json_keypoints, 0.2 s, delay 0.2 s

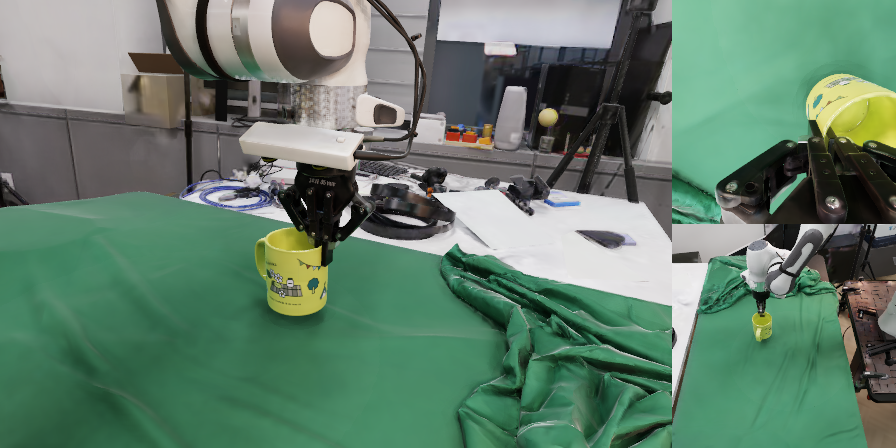R 588 -56 105, 2 -1 -100, 1 100 -1, 6. Camera 109 -282 343, 86 38 -34, 42 -90 6
{"arm": {"points": [585.9, -54.8, 225.4, 588.2, -68.9, 105.5, 588.6, -42.9, 105.3]}}

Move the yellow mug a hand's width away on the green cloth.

{"arm": {"points": [596.2, -51.4, 204.6, 596.1, -61.3, 84.5, 596.4, -41.0, 84.6]}}
